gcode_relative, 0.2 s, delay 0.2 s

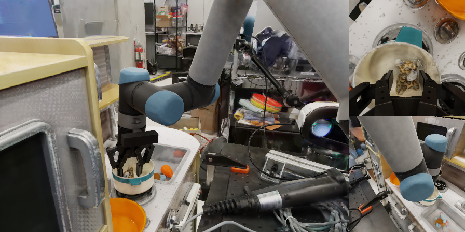R 584 -140 63, 11 2 -99, 66 75 9, 44. Camera 224 410 483, 35 -87 -36, -93 -37 0

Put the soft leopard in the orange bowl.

G91 G1 X0.3 Y0.1 Z-1.5 A0.0 B0.0 C0.0 S44.3
